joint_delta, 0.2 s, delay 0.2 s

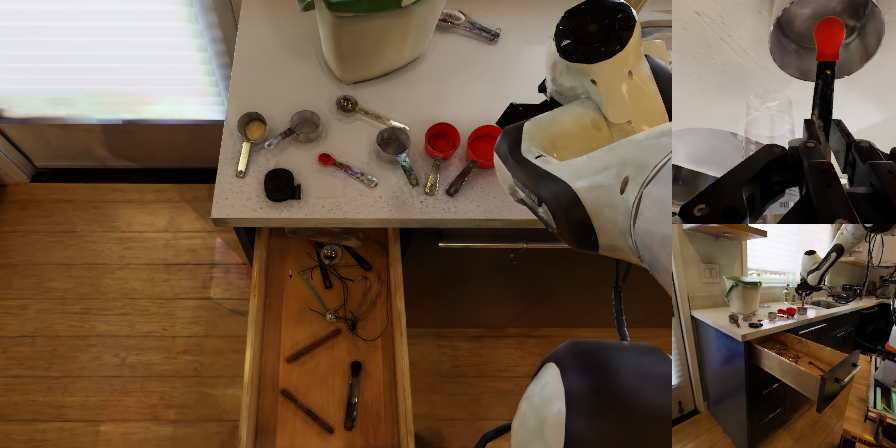R joints -17 16 -15 -112 -35 155 60, 603 -398 112, 25 -52 -82, 89 45 -1, 16. Camera 224 104 691, 44 -11 -89, -24 -97 0

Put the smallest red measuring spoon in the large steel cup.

R501506497505491511508484
